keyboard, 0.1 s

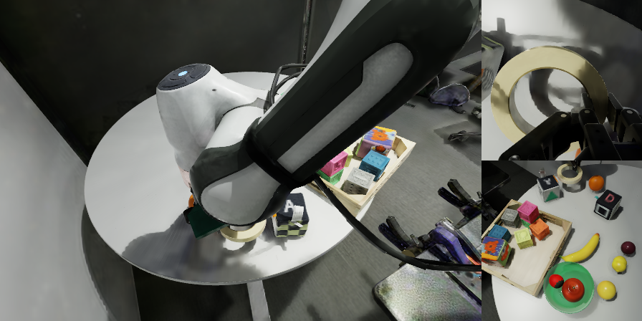R -82 468 261, 0 100 -3, -90 -1 -43, 20. Camera 547, -6 72 70, 100 9 0

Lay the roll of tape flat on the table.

> f9 x20
